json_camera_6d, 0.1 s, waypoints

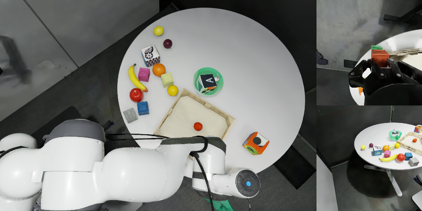R 242 306 893, 1 29 96, -75 -64 20, 45. Camera 1063, -1 -30 -95
{"arm": {"position": [0.242, 0.306, 0.893], "rotation": [-0.667, 0.714, -0.211, -0.745, -0.636, 0.201], "gripper": 0.045}}

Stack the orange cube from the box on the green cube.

{"arm": {"position": [0.247, 0.312, 0.905], "rotation": [-0.660, 0.720, -0.213, -0.751, -0.630, 0.199], "gripper": 0.004}}
